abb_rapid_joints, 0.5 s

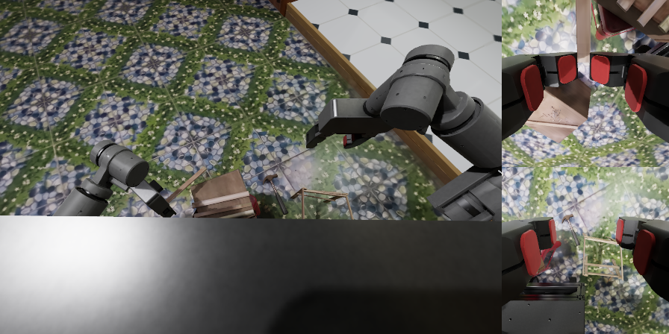R joints 146 -82 32 96 40 -109 -116, 561 -263 302, 28 0 -96, 0 -100 0, 106. L joints -87 -94 121 -100 7 100 10, 396 345 64, 0 3 -100, -68 -73 -3, 3. Torso joints 439. Base. Camera 137 -2 988, 43 0 -90, 1 -100 1
T_ROB_R: MoveAbsJ [146.1,-81.7,32.1,96.1,39.5,-108.8,-116.5], vmax, fine, tool0;
T_ROB_R: g_MoveTo 106.0;
T_ROB_L: MoveAbsJ [-86.9,-94.2,121.3,-100.0,7.2,100.5,10.1], vmax, fine, tool0;
T_ROB_L: g_MoveTo 2.6;
Set_torso [439.0];
Set_base [0.0,0.0,0.0];

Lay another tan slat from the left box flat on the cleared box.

T_ROB_R: g_MoveTo 105.8;
T_ROB_L: MoveAbsJ [-98.4,-95.3,132.2,-83.9,0.0,95.6,24.9], vmax, fine, tool0;
T_ROB_L: g_MoveTo 0.0;
